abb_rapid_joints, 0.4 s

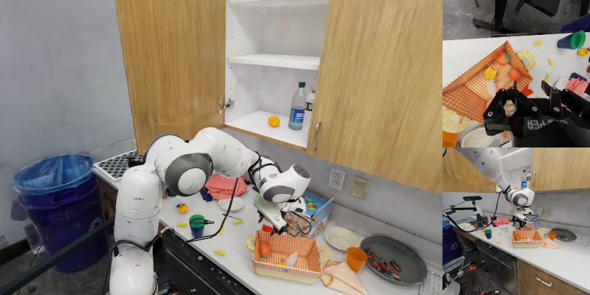R joints -15 12 14 -119 20 123 -23, 549 54 176, -10 33 -94, -15 93 34, 68. Camera -51 -567 938, 47 78 -42, 86 -52 0
MoveAbsJ [-14.7,11.9,13.5,-119.1,19.6,123.4,-22.9], vmax, fine, tool0;
g_MoveTo 68.3;

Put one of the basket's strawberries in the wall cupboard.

MoveAbsJ [-14.4,18.4,13.7,-114.2,18.4,123.2,-24.1], vmax, fine, tool0;
g_MoveTo 68.5;
